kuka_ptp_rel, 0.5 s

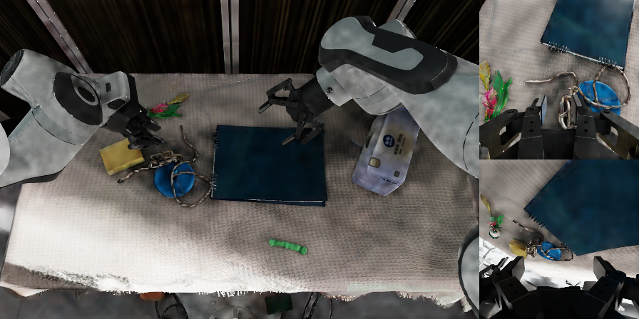R joints -19 34 28 -104 32 116 -22, 573 -46 141, -28 66 -70, -65 -67 -37, 85. L joints 28 15 -21 -130 -41 140 64, 539 237 116, 11 -49 -86, -93 -35 8, 32. Camera 201 4 851, 37 3 -93, 9 -100 1

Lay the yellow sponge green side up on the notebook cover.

R: GRIP(84.6)
L: PTP_REL {A1 -3.96, A2 -3.13, A3 6.46, A4 -3.69, A5 16.57, A6 4.86, A7 -16.33}
L: GRIP(84.9)
